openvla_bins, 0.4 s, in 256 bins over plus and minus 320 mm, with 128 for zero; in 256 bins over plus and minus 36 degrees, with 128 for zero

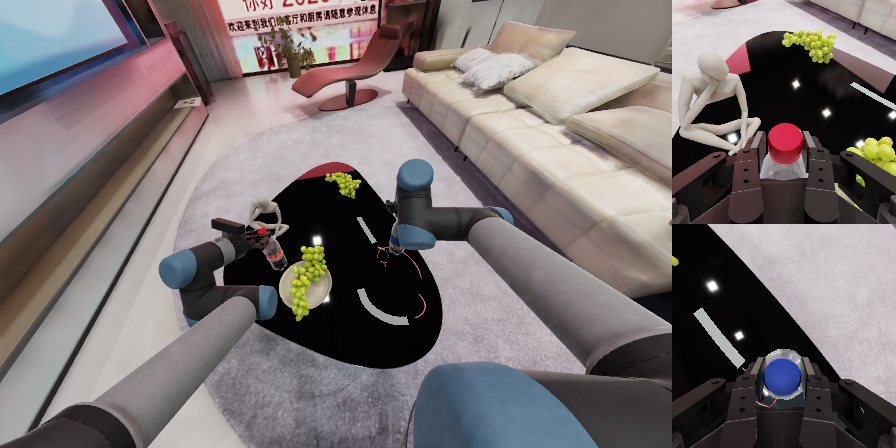R 236 -29 740, 22 28 94, 93 23 -28, 31. L -252 35 727, 33 -23 91, 93 22 -28, 33. Camera 781, -8 -65 -76

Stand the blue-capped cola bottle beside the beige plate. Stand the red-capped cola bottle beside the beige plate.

128 127 128 129 128 128 1 128 127 127 127 128 128 0
